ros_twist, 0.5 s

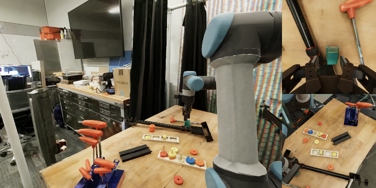R 468 -358 86, -1 1 -100, 15 -99 -1, 47. Camera 84 462 465, 68 -69 -24, -71 -70 -2

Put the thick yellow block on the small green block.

twist: {linear: {x: 0.040, y: 0.273, z: -0.001}, angular: {x: 0.00, y: 0.00, z: 0.62}}
gripper: {position: 0.047}
